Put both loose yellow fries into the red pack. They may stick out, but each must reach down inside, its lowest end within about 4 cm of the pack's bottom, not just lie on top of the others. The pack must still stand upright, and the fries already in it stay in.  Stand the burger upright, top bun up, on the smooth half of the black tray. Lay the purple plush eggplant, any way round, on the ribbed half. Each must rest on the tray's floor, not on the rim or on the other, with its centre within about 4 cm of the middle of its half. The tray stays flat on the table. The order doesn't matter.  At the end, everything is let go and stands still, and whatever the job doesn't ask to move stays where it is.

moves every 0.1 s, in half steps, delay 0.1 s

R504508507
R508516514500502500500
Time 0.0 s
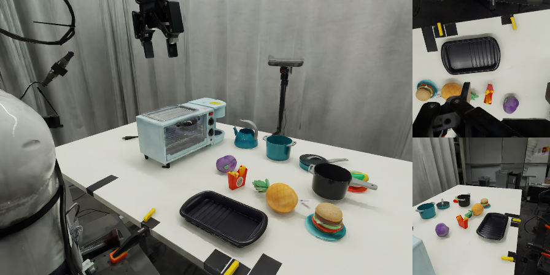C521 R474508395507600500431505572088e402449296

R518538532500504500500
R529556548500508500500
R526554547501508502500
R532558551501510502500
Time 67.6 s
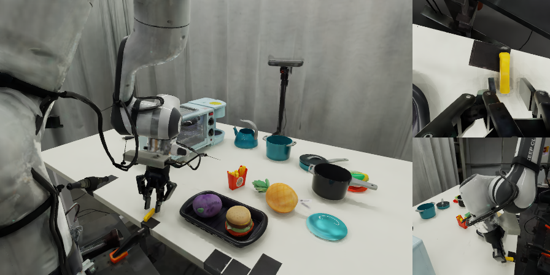C521 R455618405483593468409497541035e472461357

R504508505502502493466
R502506506503500495468
R501504502501500498478
R500502500500500500488
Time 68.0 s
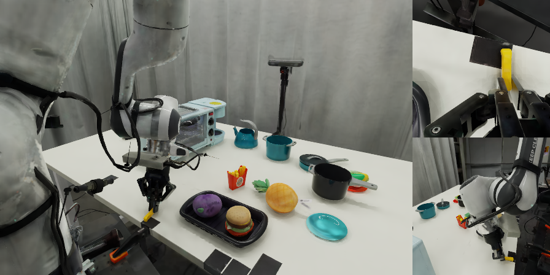C521 R455619406486594468409500541012e472461358

R502500499500500500490
R502500499500500500490
R502500499500500500490
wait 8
R500494500
R500488500
R502468499504502499490
R502448499505504496490
R514430504510508491490
R523416502516512485490
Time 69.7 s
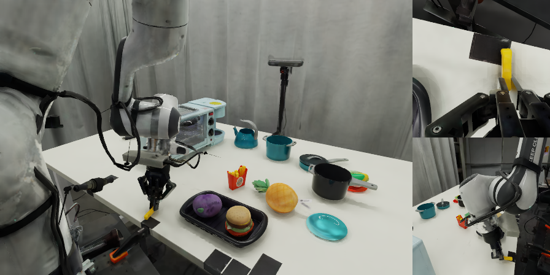C521 R456618407486594470409500542010e471460357

R545420504522516477490
R561428503526522469490
R574440503528526467490
R581448508529528464490
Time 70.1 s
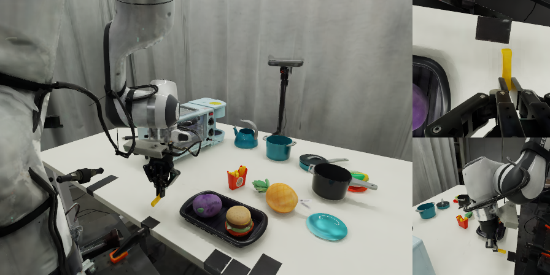C521 R463608413495599485415503552010e463452350

R586454510529526464490
R586456515529526464490
R578460517528524467490
R570462517526524469490
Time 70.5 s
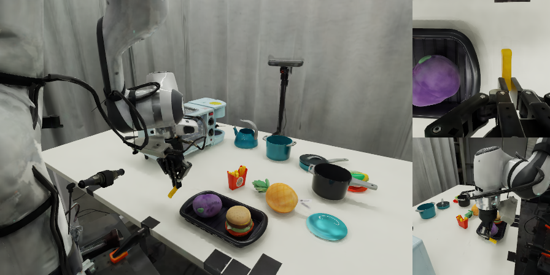C521 R478603417511599501423508564010e457449347

R563464517526522474490
R560464520524522474490
R563462523524522474490
R565462529524522474490
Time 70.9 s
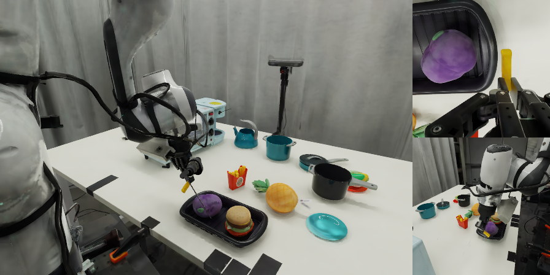C521 R486600420523597511431508572010e456448347

R565462531526522474490
R566464533526522476490
R571464536528522473490
R578464538530524473490
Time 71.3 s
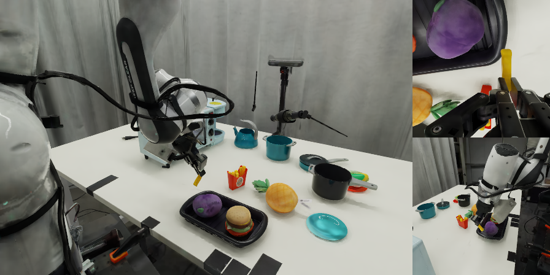C521 R496596424537590521440506580010e456448347

R587464541530526468490
R591466547532528468490
R587470548530528468490
R576474547528524473490
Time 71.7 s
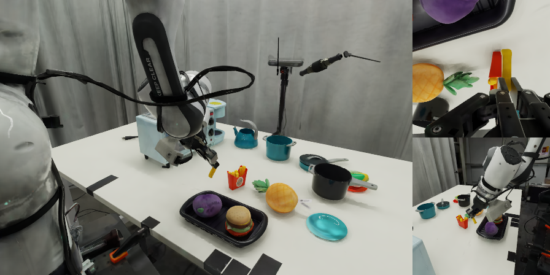C521 R508591428552581528451502587010e457449348

R562478542524520476490
R541486532516512485490
R533488526514510485490
R530488523513510486490
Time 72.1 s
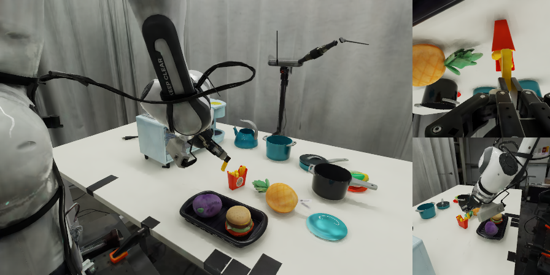C521 R517588432563572531460496591010e458450350

R529486521513508486490
R525488522511508488490
R523488520509506489490
R520490517507506490490
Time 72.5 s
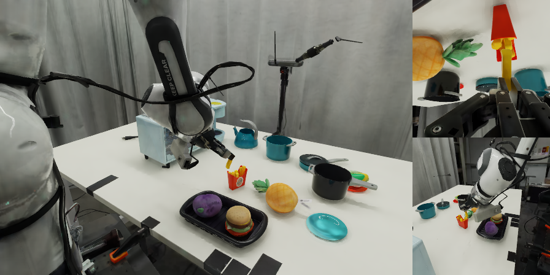C521 R520587434567567532463493593010e458451351

R520490517507506490490
R520490517508506491490
R517492516506504492490
R512492513504502493490
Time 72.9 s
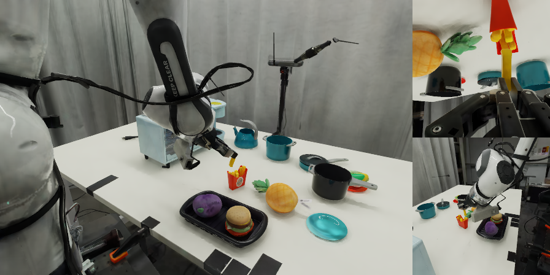C521 R523586435570564532466491594010e459451352

R507494510503500495490e513504496
R505494509e512502497
R504496507
R507496504
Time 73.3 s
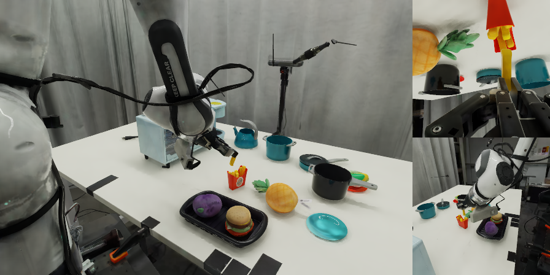C521 R523586436571563532465491593010e460452352

R507496502
R505498503
hold
hold
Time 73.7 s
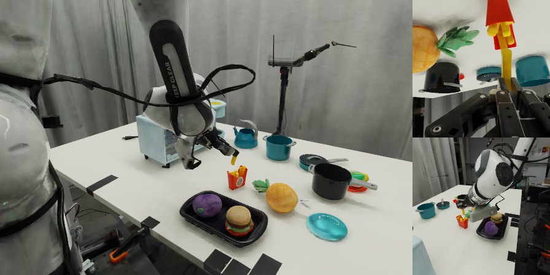C521 R524585436572562532466490594010e460452352

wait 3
R502500499
R504502501
R509506502
R515508502
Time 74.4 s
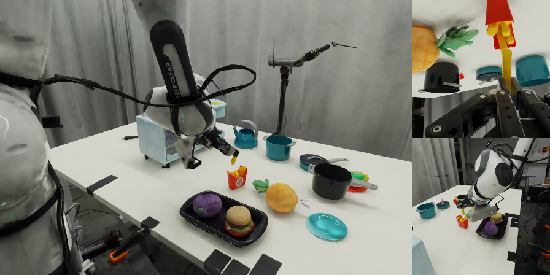C521 R524585437572562533466490593010e461452352

R515508502
R518510503
R518510503
R516510504
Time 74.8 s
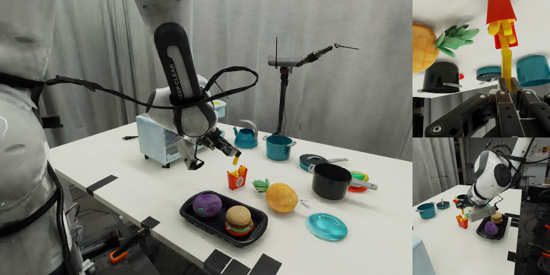C521 R526586437572561533466491593010e462453352

R516510504e524510497
R518510503e526512497
R515510502
R517512501
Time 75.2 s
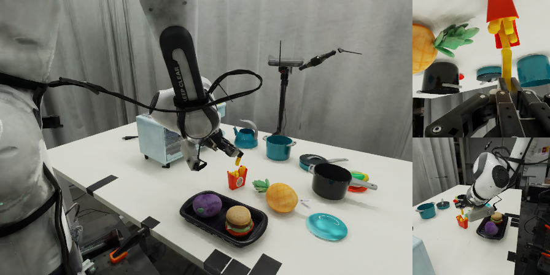C521 R528587438572561533466490594010e465454352

R516512504
R512510505
R512512505
R512512505
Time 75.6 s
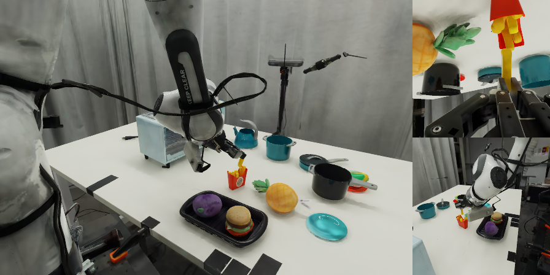C521 R531589438572561533466490594010e467455352

R509512504e526512495
R507514502e527512494
R504518501
R504518499
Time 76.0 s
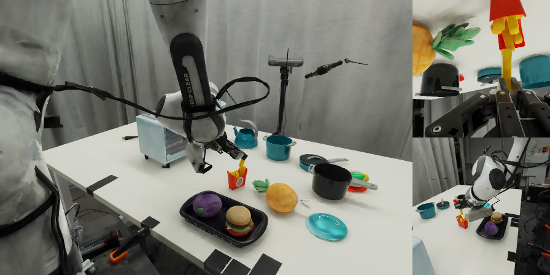C521 R532590439572561533466490594010e470457352

R502520499
R500520500
R498518501
R499518502e524514497
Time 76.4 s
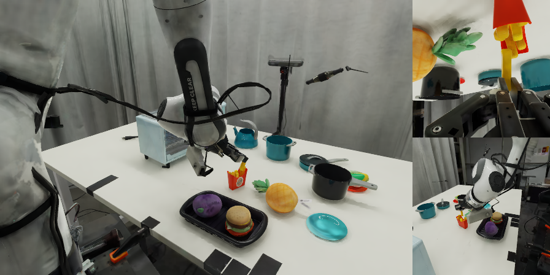C521 R532593438572562533466490594010e472458352

R499520502e527516494
R499518502
R498522501
R496522501
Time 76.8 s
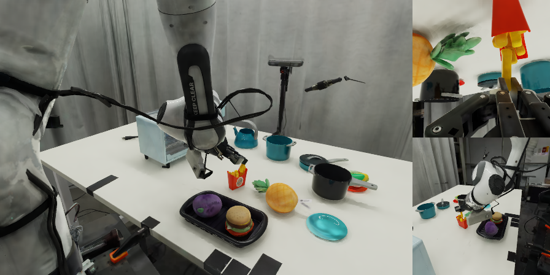C521 R532595439572561533466489594010e475460352

R496518501
R496518501e524514495
R496518499e527516492
R497518497
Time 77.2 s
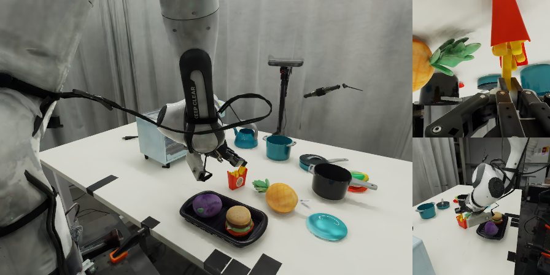C521 R532597439572561533466489594010e477462352

R496522493
R496524493
R496520495
R495518497e524516491
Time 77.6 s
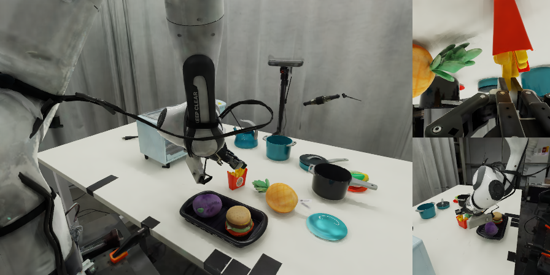C521 R531599439572561533466489594010e480464352

R497514497e526516488
R497512497
R498512492
R496510495
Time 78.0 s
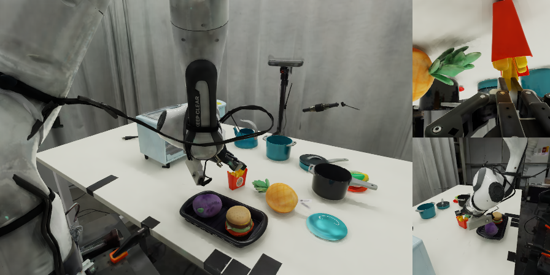C521 R531600439572561533467489594010e483465351

R497506497
R497504497
R497504497
R499504496
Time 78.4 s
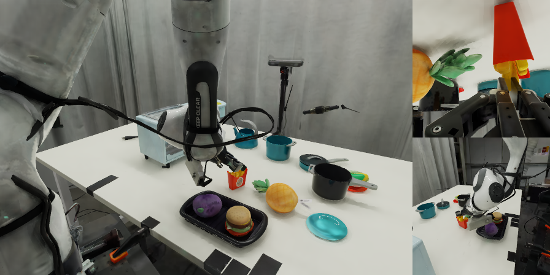C521 R531601439572561533466490593010e484466350

R499502496
R499502496
hold
hold
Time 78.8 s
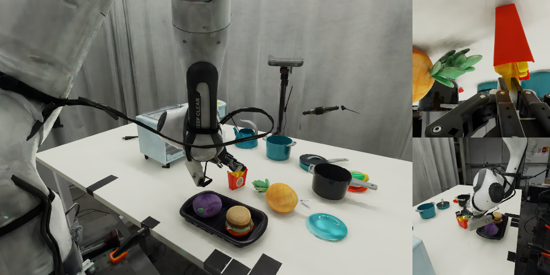C521 R531601439572562533465491593010e484466350

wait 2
R499500498500500500514
R499500498500500500509
R499500498500500500509
hold
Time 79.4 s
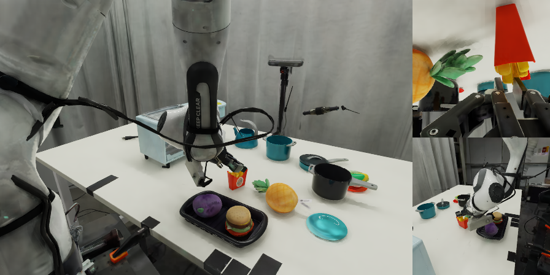C521 R531601439572562533465491593019e484466350

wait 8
R498494499
R498488499
R493472496
R486456494
R473432485e458448469
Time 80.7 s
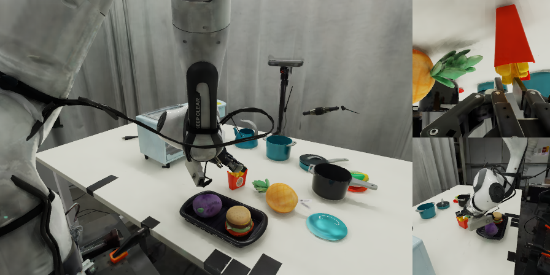C521 R531601439572562533465491593019e483465350

R460414478e436432460
R447398468498500499540
R436390458498500499540
R433392457498500499540
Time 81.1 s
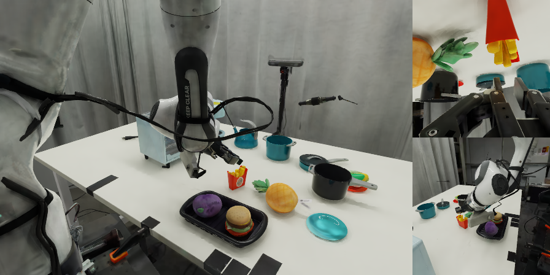C521 R526592438571562533466490593026e478459346

R435396456498498499540
R449414461499498496540
R463432467499500496539
R478454475499502498530
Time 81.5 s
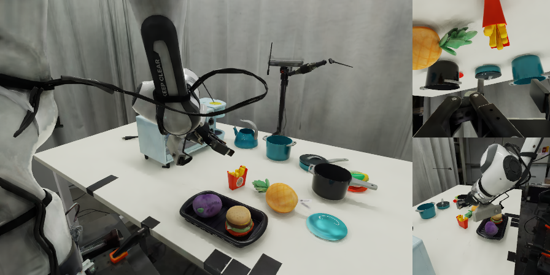C521 R517580434571562533465491593063e463449342

R487472483500502500521
R493482492502502501512
R494488495
R496490499
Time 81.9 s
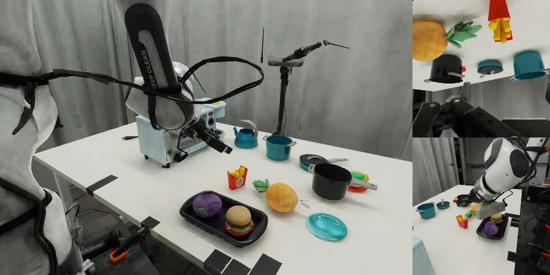C521 R515577432573561532465493593088e456446341

R496488501
R496488501
R496488501
R498492501
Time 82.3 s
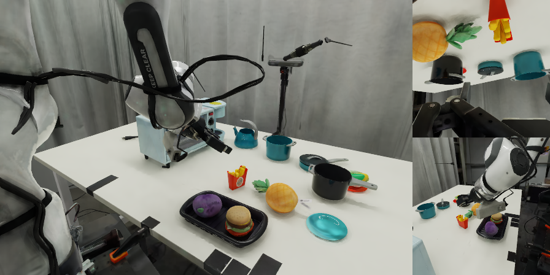C521 R515576431572561532465492593088e455446341

R498496501
hold
hold
hold
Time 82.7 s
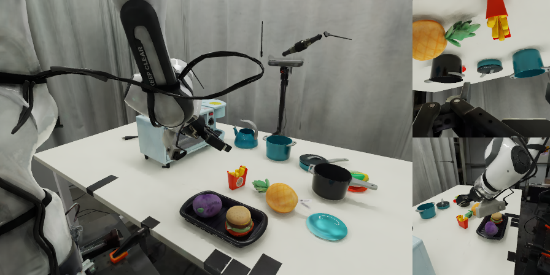C521 R515575432572561533466491593088e454445340

hold
hold
hold
hold
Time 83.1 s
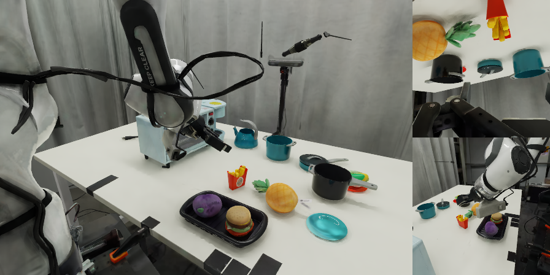C521 R515575431572561533466491593088e454445340

hold
hold
hold
hold
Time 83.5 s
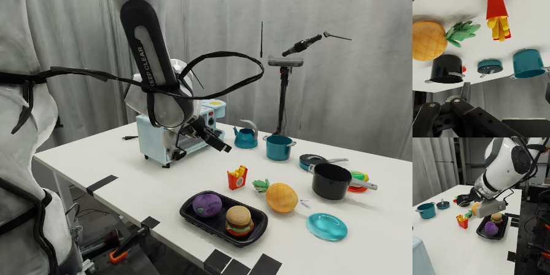C521 R515575431572561533466491593088e454445340

hold
hold
hold
hold
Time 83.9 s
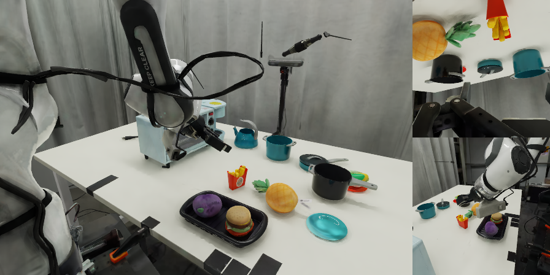C521 R515575431572561533466491593088e454445340

done
